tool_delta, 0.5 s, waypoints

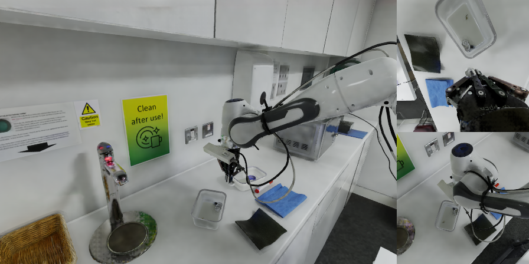R 133 457 703, 1 100 3, -64 -2 77, 6. Camera 555, 0 33 94, 100 -1 0

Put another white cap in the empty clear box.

R393521507503503522495
